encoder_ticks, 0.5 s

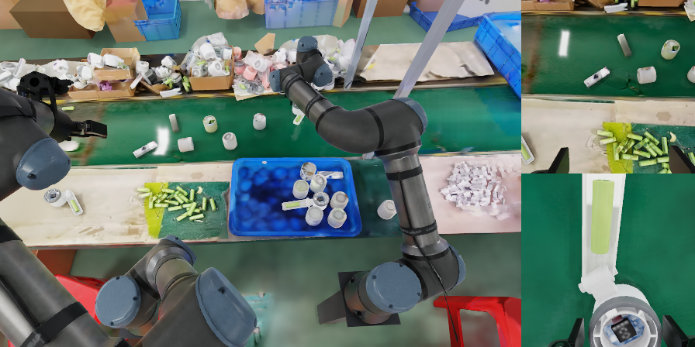R joints -72 -145 -51 -74 90 -144, 827 -225 35, 0 0 -100, 32 95 0, 71. L joints -44 -52 -110 -86 70 41, 370 413 426, 48 1 -88, 2 -100 0, 87. Camera -98 -22 975, 51 -1 -86, -5 -100 -2
1228,394,1471,1211,3070,413,71,1549,1453,791,1071,2848,2517,87

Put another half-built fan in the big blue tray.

1228,394,1470,1210,3070,413,39,1549,1453,791,1071,2848,2517,88
